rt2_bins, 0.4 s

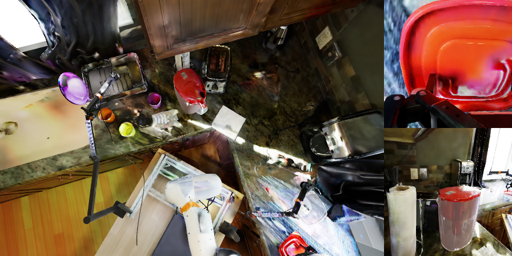R -19 -637 16, 11 27 -96, -92 39 0, 84. Camera 37 39 1354, 18 10 -98, 50 -86 1

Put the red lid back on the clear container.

0 128 128 127 126 129 127 11
